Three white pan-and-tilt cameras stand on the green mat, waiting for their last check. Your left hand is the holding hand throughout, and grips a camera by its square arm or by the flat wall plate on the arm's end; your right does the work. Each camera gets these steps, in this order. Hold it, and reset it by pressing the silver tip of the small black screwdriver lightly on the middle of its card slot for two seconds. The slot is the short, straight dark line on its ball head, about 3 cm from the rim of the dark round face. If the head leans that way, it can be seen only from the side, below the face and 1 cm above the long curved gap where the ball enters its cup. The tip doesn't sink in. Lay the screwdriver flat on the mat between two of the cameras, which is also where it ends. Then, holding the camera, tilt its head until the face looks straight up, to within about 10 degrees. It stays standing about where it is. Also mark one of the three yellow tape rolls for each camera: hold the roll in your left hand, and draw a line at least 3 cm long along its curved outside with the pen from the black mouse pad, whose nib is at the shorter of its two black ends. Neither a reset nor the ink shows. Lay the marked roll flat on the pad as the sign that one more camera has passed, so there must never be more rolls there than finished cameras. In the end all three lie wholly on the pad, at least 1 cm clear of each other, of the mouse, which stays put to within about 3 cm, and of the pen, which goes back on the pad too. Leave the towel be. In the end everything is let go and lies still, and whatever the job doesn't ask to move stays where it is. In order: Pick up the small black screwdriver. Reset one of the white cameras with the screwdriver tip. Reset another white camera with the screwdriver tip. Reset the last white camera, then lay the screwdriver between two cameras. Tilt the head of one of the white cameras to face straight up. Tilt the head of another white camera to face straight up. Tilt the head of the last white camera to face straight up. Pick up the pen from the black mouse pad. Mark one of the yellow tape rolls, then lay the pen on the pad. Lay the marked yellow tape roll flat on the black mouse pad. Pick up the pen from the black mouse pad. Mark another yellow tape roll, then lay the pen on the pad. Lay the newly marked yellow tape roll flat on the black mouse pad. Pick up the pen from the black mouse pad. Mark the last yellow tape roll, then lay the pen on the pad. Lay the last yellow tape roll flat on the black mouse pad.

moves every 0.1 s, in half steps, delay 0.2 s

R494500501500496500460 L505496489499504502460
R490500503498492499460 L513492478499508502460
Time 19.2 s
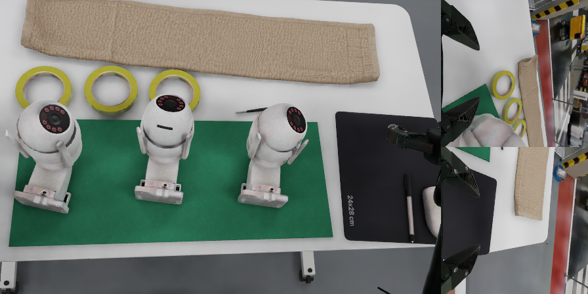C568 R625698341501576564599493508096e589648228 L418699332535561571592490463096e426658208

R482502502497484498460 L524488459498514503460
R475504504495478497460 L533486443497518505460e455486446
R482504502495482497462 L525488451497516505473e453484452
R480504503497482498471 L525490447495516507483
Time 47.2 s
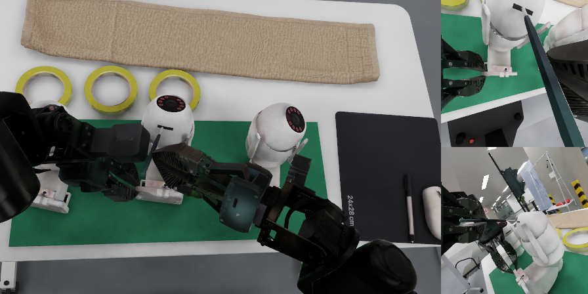C568 R494656301413520545491583445007e603641205 L487699299546589494491498400010e398628248

hold
R502502501
R504504501
R504504501
R503506502
R505506503
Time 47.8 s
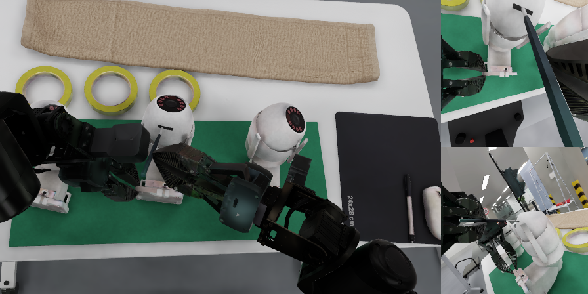C568 R494656301413520545491583445007e603641205 L487699299546589494491498400010e398628248

R504506505
R502504504
R502504504
R500500500
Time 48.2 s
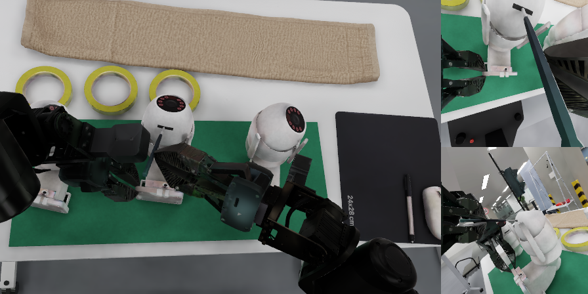C568 R494657302413520544491583445007e603641205 L487699299546589494491498400010e398628248

hold
hold
hold
R500502500
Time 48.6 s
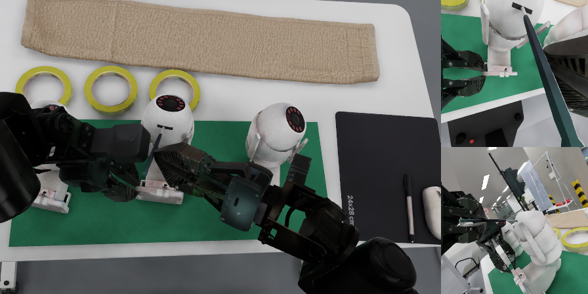C568 R494657302413520545491583445007e603641205 L487699299546589494491498400010e398628248

R500504500
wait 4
R502504501
R502504501
R502504501
hold
hold
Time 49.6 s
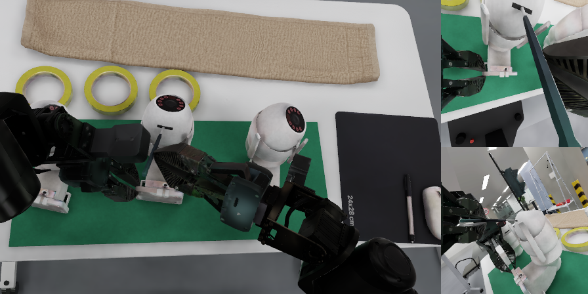C568 R494657302413520545491583445007e603641205 L487699299546589494491498400010e398628248

hold
hold
hold
hold
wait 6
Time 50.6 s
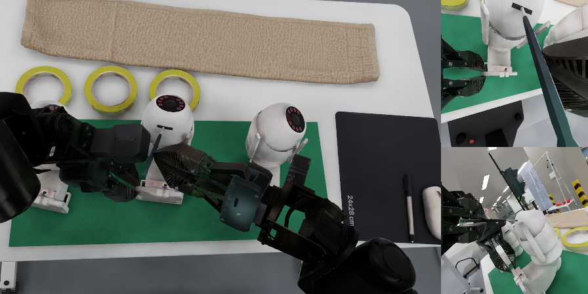C568 R494657302413520545491583445007e603641205 L487699299546589494491498400010e398628248

hold
hold
hold
hold
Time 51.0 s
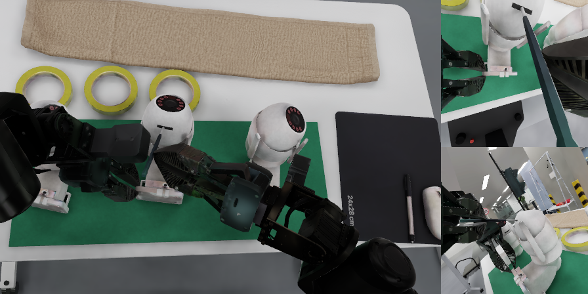C568 R494657302413520544491583445007e603641205 L487699299546589494491498400010e398628248

hold
hold
hold
hold
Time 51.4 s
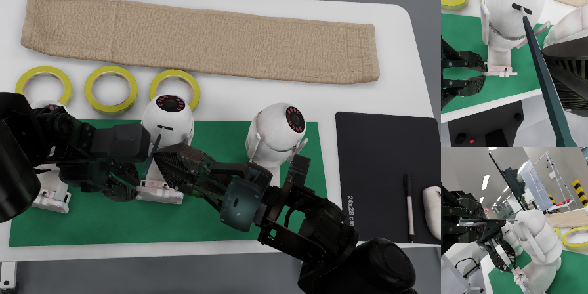C568 R494657302413520544491583445007e603641205 L487699299546589494491498400010e398628248

hold
hold
hold
hold
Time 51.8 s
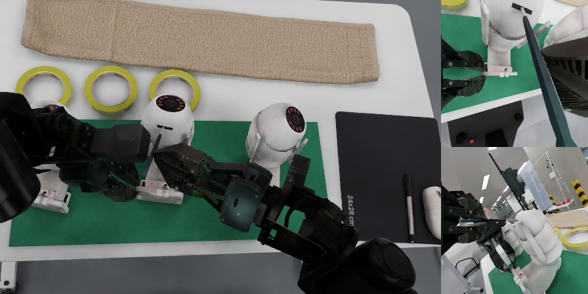C568 R494657302413520544491583445007e603641205 L487699299546589494491498400010e398628248

hold
hold
hold
hold
